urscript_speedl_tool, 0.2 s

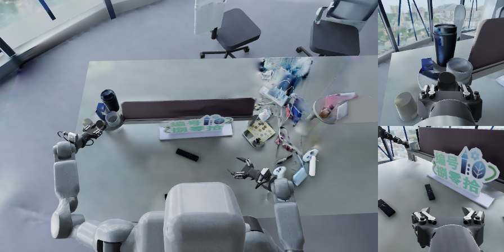R 261 1221 357, -62 57 54, 66 0 75, 89. L -509 1208 592, 32 51 80, 93 -1 -37, 46. Camera 1394, 1 90 44, 100 -1 0

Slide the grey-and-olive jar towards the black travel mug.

speedl(in_tool([0.000, 0.000, 0.000, 0.00, 0.00, 0.00]), a=5) # right
rq_move(1) # right
speedl(in_tool([-0.002, 0.000, 0.001, 0.00, 0.00, 0.00]), a=5) # left
rq_move(167) # left
